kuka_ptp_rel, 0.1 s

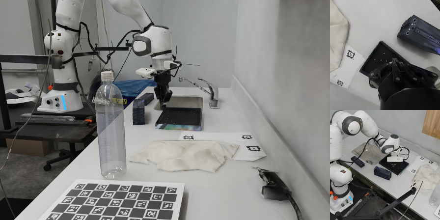R joints 10 18 -24 -133 15 151 -61, 506 -143 72, 2 -2 -100, -57 82 -2, 5. Camera 635 -1264 387, -10 95 -28, 99 11 -1

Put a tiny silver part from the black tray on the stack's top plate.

PTP_REL {A1 0.18, A2 -2.91, A3 -1.16, A4 -2.17, A5 -2.77, A6 -0.40, A7 4.49}
GRIP(0.0)
